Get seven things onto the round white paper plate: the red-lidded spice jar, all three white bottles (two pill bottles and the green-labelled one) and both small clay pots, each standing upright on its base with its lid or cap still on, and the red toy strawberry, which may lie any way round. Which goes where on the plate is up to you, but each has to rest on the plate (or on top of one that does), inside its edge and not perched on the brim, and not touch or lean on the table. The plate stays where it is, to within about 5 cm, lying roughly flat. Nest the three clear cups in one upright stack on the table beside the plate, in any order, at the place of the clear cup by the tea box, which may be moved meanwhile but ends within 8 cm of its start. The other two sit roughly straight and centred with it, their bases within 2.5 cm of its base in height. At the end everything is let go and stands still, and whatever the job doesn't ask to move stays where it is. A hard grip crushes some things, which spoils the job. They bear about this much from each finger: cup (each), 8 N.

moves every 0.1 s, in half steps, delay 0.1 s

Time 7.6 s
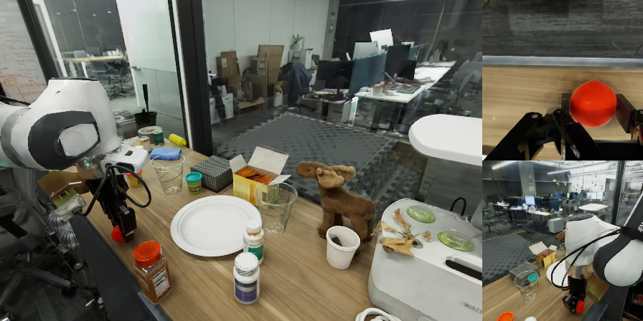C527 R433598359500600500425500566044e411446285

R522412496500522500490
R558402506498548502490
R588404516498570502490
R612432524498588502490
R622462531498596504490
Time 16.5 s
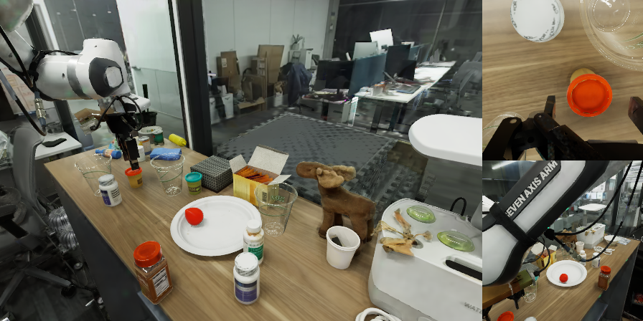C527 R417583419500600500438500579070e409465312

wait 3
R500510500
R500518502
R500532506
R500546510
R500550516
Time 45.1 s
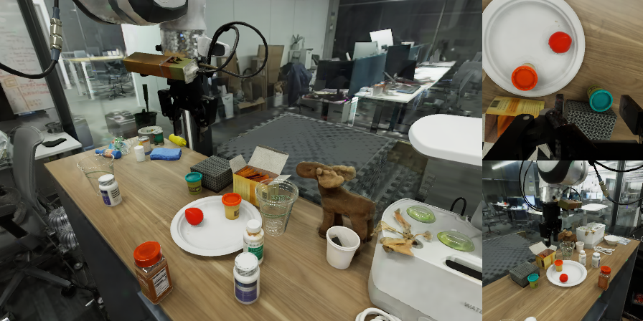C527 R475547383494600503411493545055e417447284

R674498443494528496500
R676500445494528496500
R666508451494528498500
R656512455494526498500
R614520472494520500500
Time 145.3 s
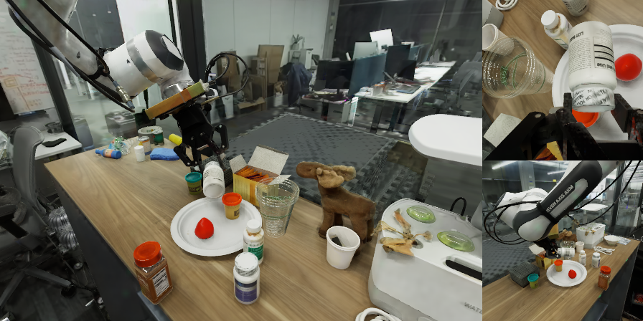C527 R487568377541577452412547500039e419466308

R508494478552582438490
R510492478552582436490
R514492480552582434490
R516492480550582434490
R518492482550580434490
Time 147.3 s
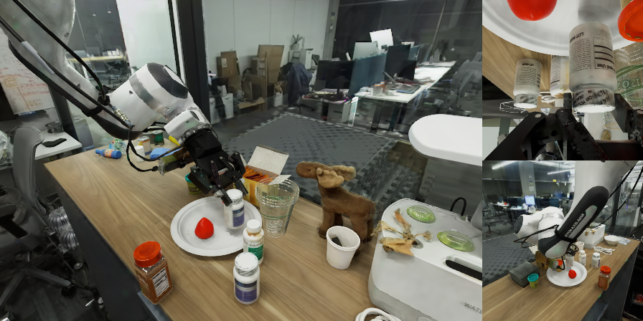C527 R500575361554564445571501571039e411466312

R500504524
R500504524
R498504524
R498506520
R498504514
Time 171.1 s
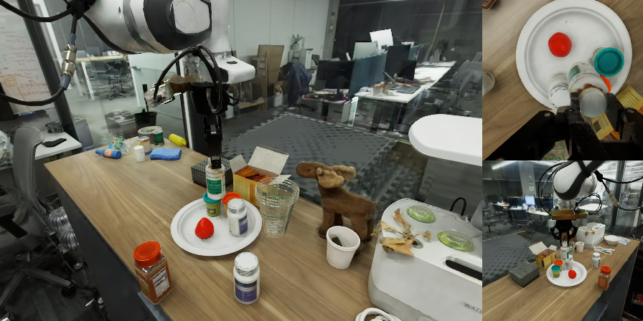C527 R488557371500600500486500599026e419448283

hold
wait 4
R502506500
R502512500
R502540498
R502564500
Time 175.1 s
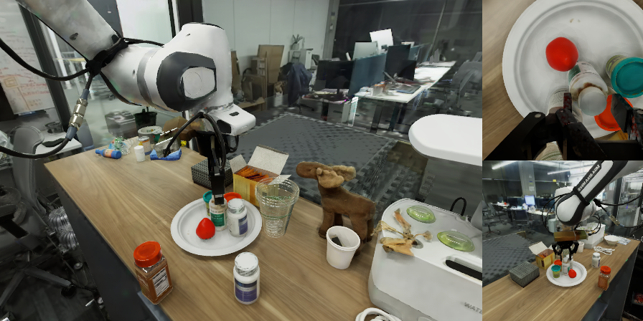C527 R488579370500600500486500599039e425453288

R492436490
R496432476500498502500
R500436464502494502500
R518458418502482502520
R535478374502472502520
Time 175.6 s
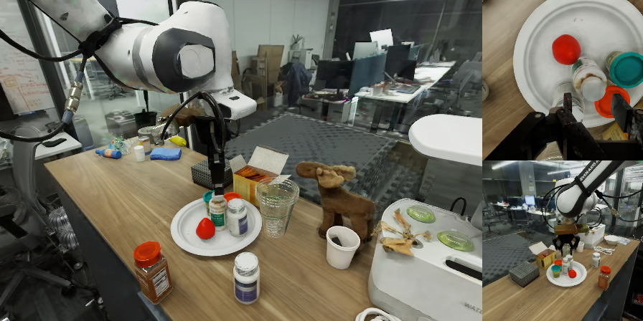C527 R490571368501600499485501599041e423450285

R549490332502464504517
R555494312504460504509
R551508318506460504500
R543522332508460502500
R524530384508468500500
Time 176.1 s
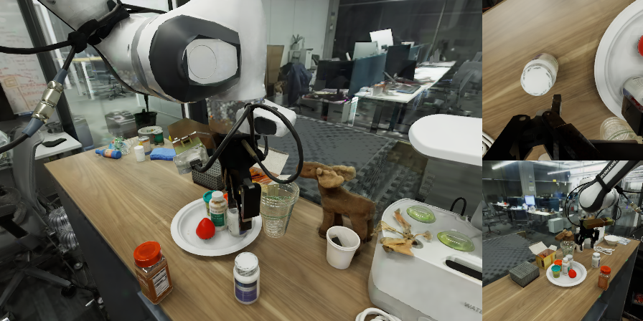C527 R502571337499600496464503593059e422446275

R508530428510476500500
R494516472508486498500
R490504496508492498500
R492496506508494498500
R494494508508496498500
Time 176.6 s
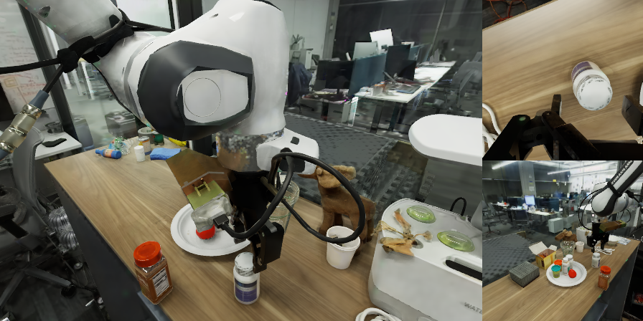C527 R505576324499600497455503589060e423445271

R494494508508496498500
R494494508508496498500
R492494504506498498500
R492494502
R496494498
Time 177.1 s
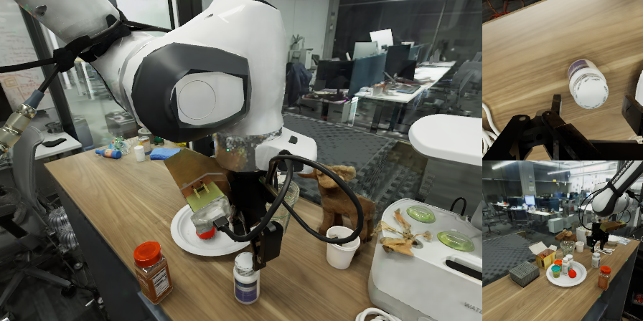C527 R505576325500600499453501588060e422445270

R498496498
hold
hold
R502504500
R502504500
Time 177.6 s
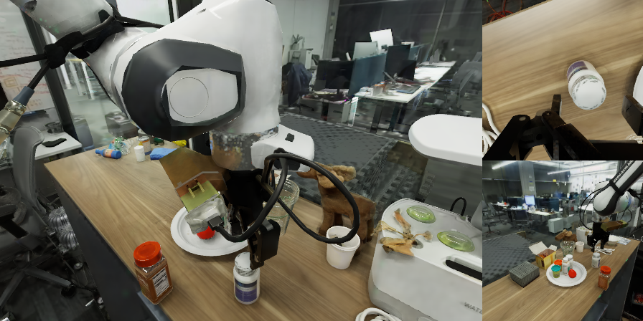C527 R504575324500600500453500588060e421444270

R502502502
R502502502
R502502502
R502502502
R502502502
R504512502
R504520502
R504536504
R504550506
R504552504
R504548504
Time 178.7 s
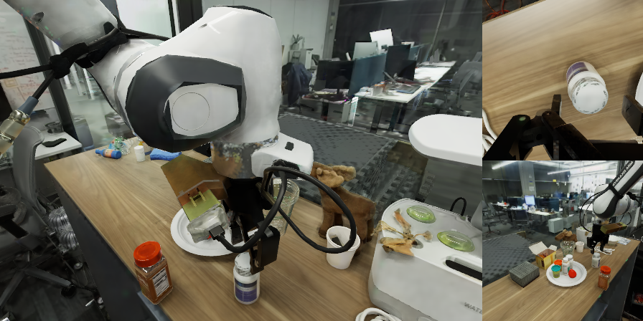C527 R504579325500600500453500588060e423445271

R506534504
R506520502
R506510502
R506506502
R506506502
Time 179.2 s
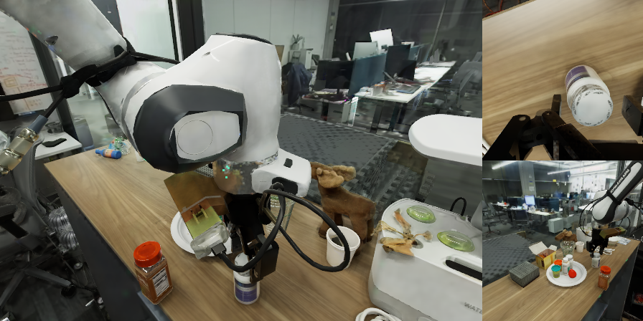C527 R504584325500600500453499588060e426447272

R506506502
R506506502498500500460
R506504502498500500460
R506502502498500500460
R506498502500500500460
R502488498498500500461
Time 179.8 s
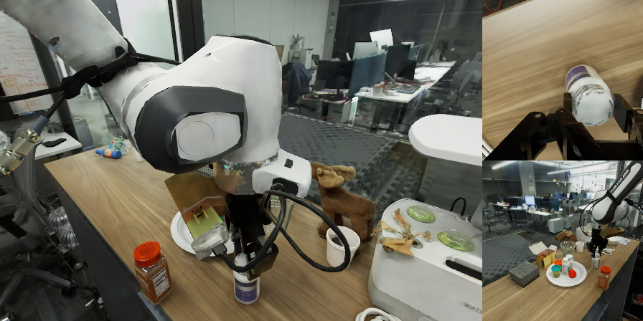C527 R504584325500600501453499588039e426447272

R498478496498500500461
R490444504498494500461
R480412512498486500490
R462384544498464502490
R450368574498446502490
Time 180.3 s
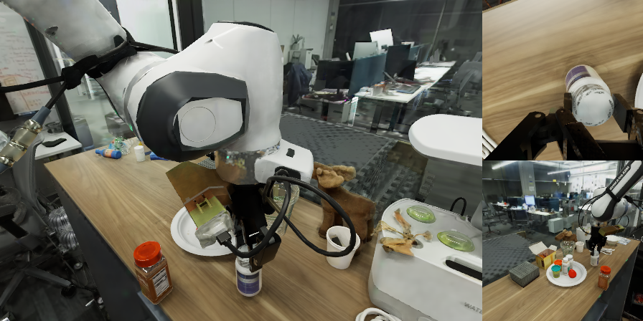C527 R505579328500600501450499586039e424446272

R438378604498428502490
R431396622498418502490
R436424618498420502490
R444444606496424502490
R464470570496444502490
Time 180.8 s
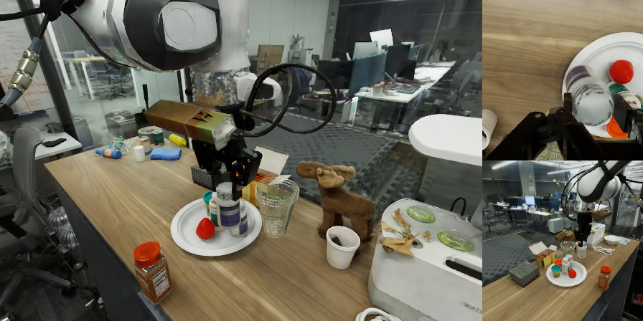C527 R494560349500600502417499556039e417443272

R482490542496462502490
R496502514494478502490
R502506500494488502490
R502502496494492502490
R502496494494494500490
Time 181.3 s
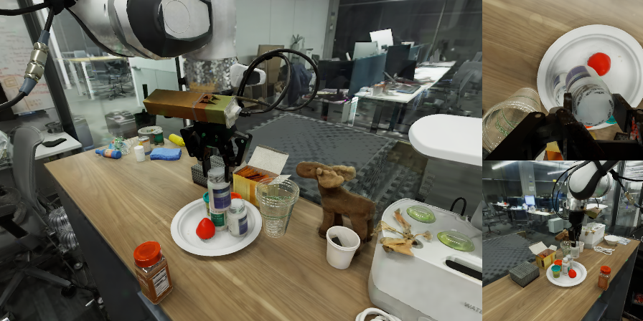C527 R491558357500600502408499539039e417444275

R500494494494496500490
R500492494496496500490
R498494496
R498496496
R498498498
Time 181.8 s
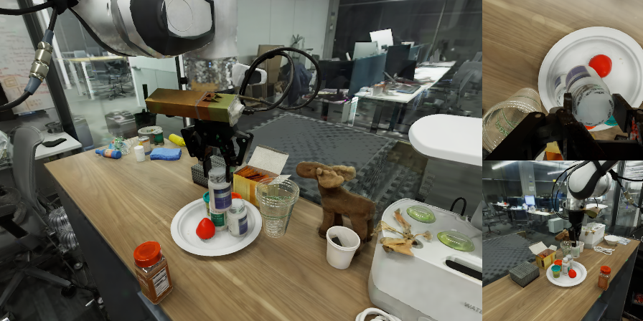C527 R491558357499600501407499538039e417444275

hold
hold
hold
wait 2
R498500492
R496502488
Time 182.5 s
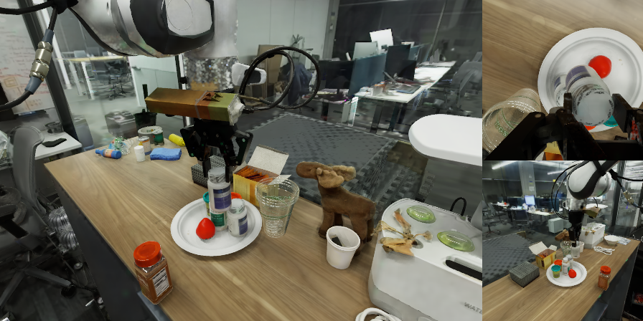C527 R491558357499600500407499537039e417444275

R494522484
R492540482
R492568484
R496592492
R498604498
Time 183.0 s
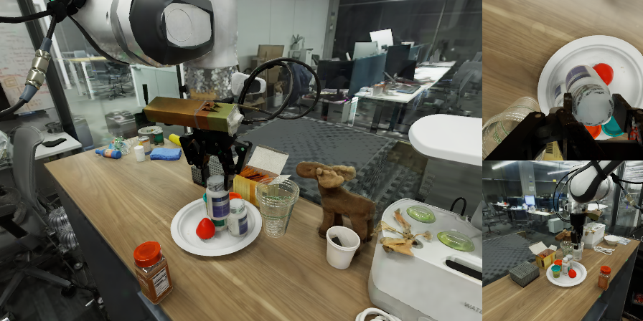C527 R490563354499600499407499537039e418445275

R500608504
R502592508
R502576512
R502552514
R502536514
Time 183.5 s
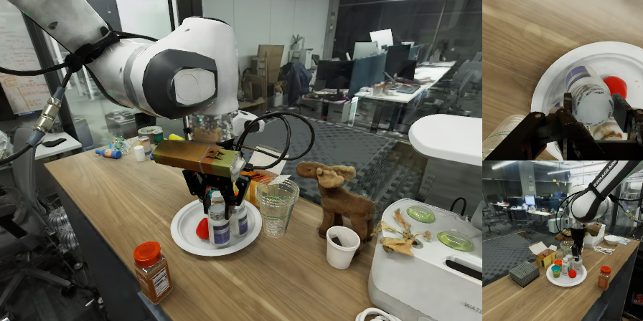C527 R490579354498600499407499536039e424449280

R502522514502504496490
R504514510502506496490
R506512510502506496490
R506510508502506496490
R506510508502504498490
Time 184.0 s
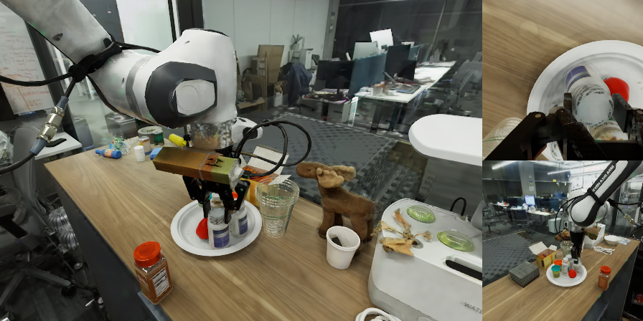C527 R489582354498600498407499535039e425450281

R506510508504504498490
R506510508504504498490
R506508508
R502506504
R502504502
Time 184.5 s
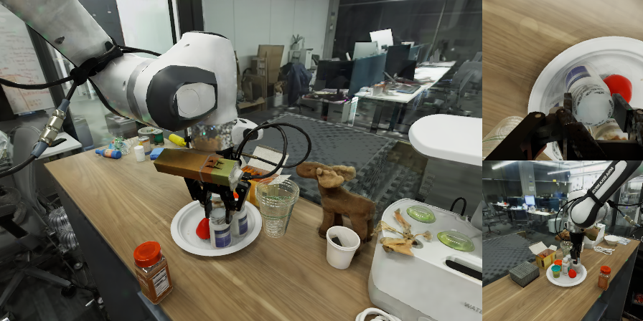C527 R490583355499600500407500537039e426451281

hold
hold
hold
hold
R500502498500500500514
R500504498500500500513
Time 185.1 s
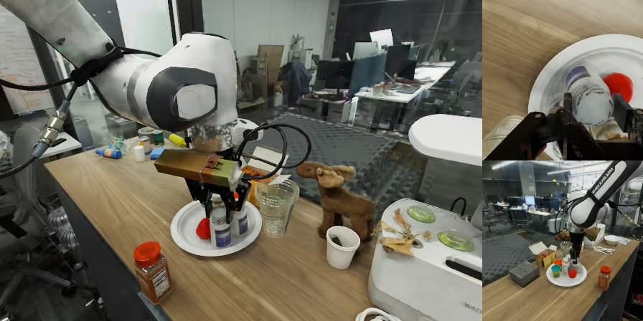C527 R490583356500600500407500537039e426451281

R498496498500500500513
R498486498500500500507
R496458496
R496432496
R488422488500502500500
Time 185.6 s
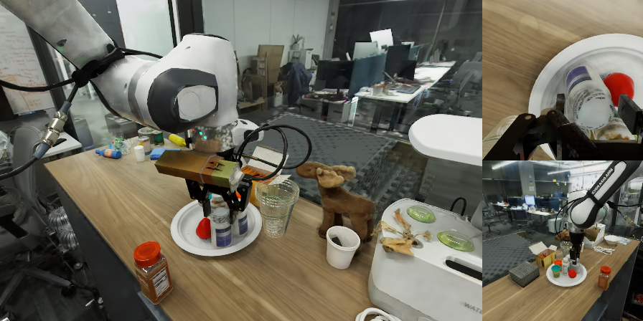C527 R491582356500600500407500537052e426450281

R478418480
R446428450498514504512
R416438422498524504512
R380444388498534506509
R357442361500542504500
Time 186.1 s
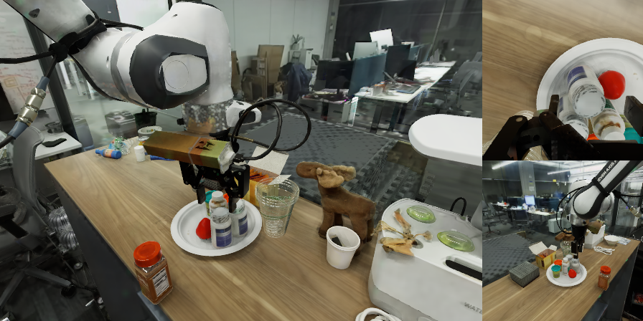C527 R488573352501600500410501544064e419445276

R353456355500544502500
R359472355502542500500
R388488388504532498500
R418498418504524498500
R450498452504514498500
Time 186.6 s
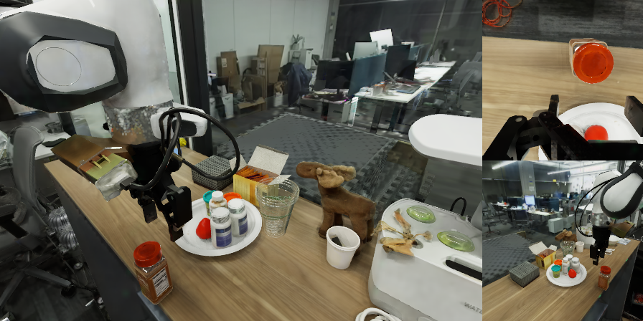C527 R467570331499600498422501563064e400437263

R470494474504508500500
R482490488504506500500
R488488494504504500500
R488488496
R488488494
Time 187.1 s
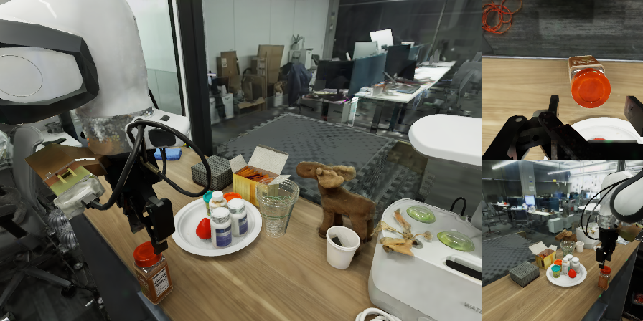C527 R464571327500600498425501566064e396436260

R488490494
R492492496
R494494498
hold
hold
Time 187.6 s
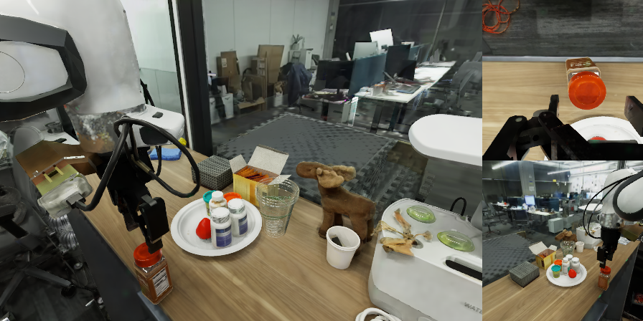C527 R463569326501600500426501567064e393436258

hold
R502504500
hold
hold
hold
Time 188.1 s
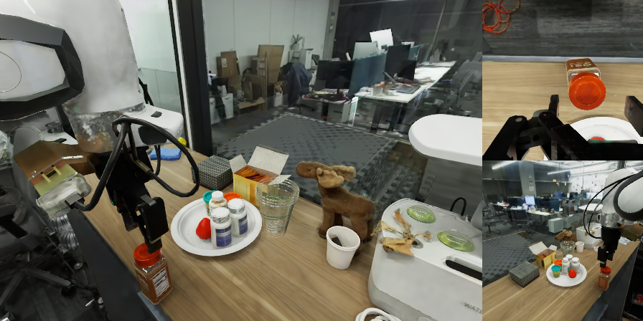C527 R462569326501600500426500567064e393436258

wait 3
R502512502
R502522502
R504538504
R506550504
R506550502
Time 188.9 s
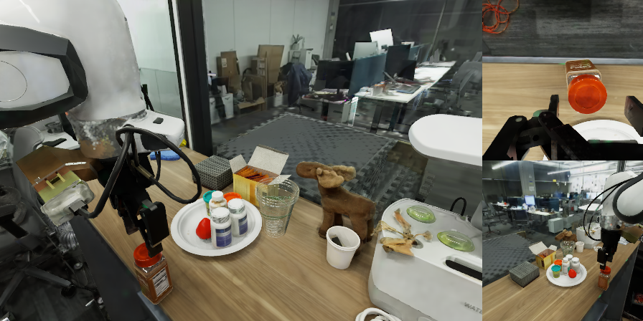C527 R462572326500600500425500567064e395436259

R506546502
R506532500
R506518500
R508510500
R508504500
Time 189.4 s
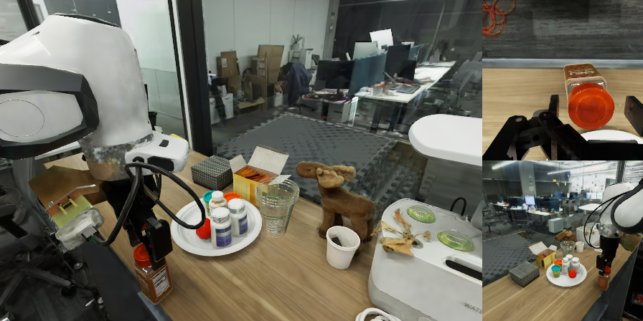C527 R462579326498600500426499567064e400437263

R508502498
R508502498
R508502498498500498460
R506500498498500498460
R506498498498500498460
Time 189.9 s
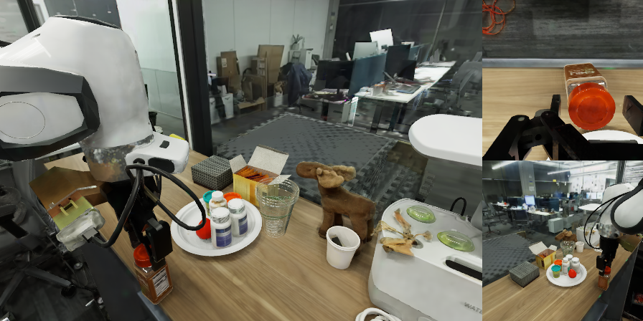C527 R462579326499600501426499567056e400437263

R506496500498500498460
R504484500500500498460
R504472498500500498460
R502444498500502498460
R500418498
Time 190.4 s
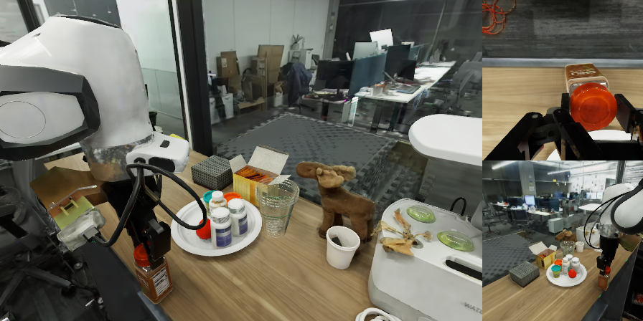C527 R463578326499600501426499567043e400437262

R502386520498518500490
R504364542498532500490
R508366580500556500490
R512378608500574502490
R513418628500586504490
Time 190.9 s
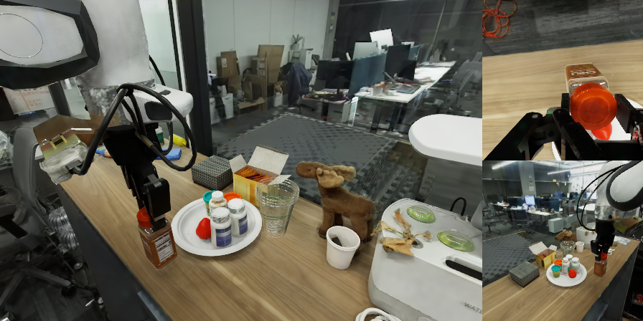C527 R466561333502600500438501579043e394436259

R517452636500592506490
R523484640498594506490
R529502642496594508490
R531520634496588508490
R529532626496582506490
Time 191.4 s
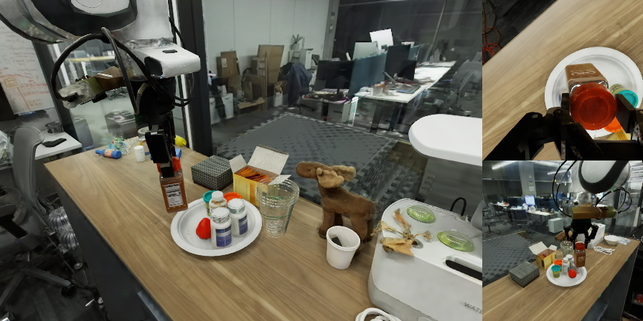C527 R469552357502600503490498600043e401438267

R522550594494560506490
R514564564494542504490
R510554536494524502490
R508538520496514500490
R508516512496508498490
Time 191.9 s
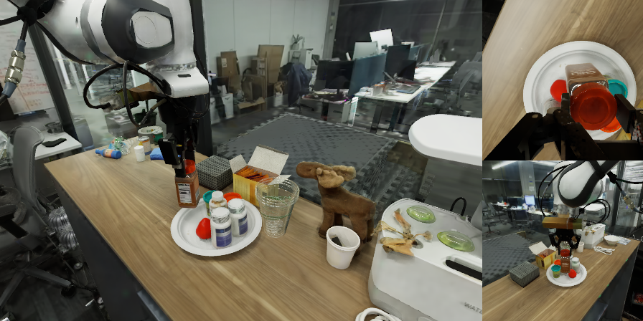C527 R471562370499600501521499598043e414444278

R506500510498506498490
R504492508
R502492508
R502492506
R500494506
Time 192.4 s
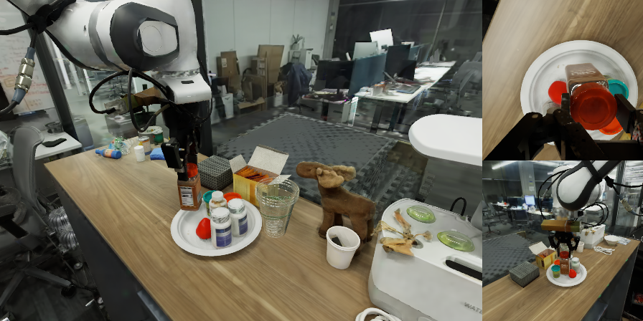C527 R472564371498600501523499597043e416445279

R500494504
hold
hold
R500500496
R500500494
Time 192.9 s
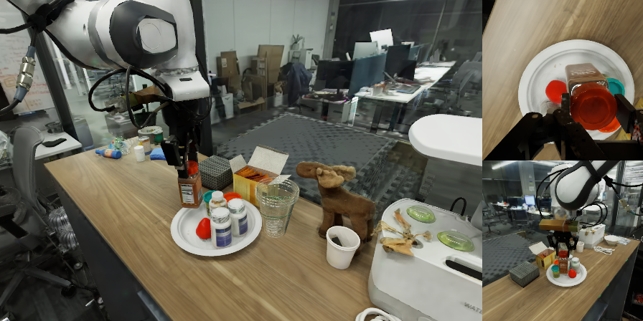C527 R472563372500600501525499597043e416445280

R500500496
hold
hold
hold
hold
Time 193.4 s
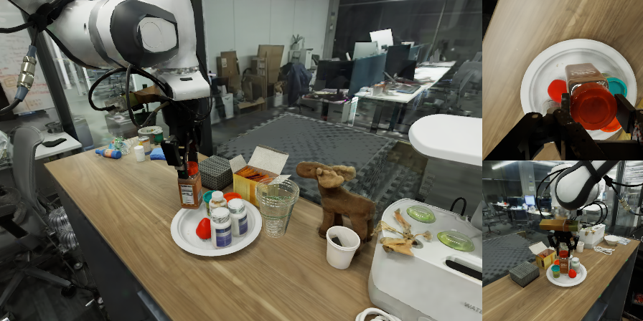C527 R472563372499600500525500597043e416445280

R502506500
R504510500
R504532502
R504550502
R504566504
R506572506
R506564506
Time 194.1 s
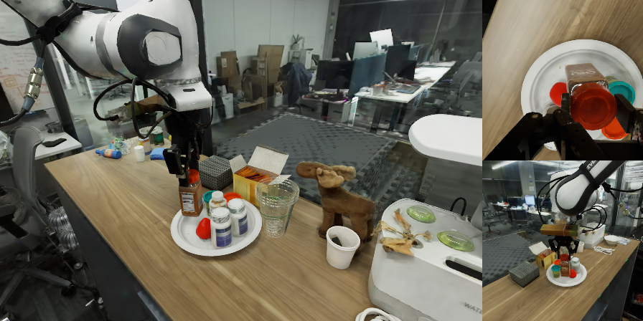C527 R473569371498600498524502597043e418447282

R506550506
R506534506
R506522504
R506514504
R506510504
